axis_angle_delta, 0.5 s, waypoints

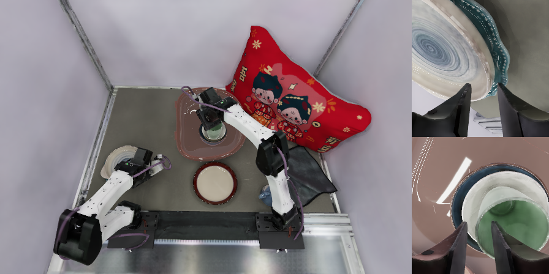R 410 1 124, 38 29 -88, 57 -82 -3, 28. L 173 335 54, 32 24 -92, -75 -53 -40, 30. Camera -141 22 977, 50 -1 -87, 1 -100 2

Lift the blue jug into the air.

right position: -4.0 -2.4 4.4; rotation: -0.67 0.26 0.69 9.9; gripper: 3.0
left position: -1.3 -2.8 3.8; rotation: -0.14 0.06 -0.99 8.9; gripper: 3.4
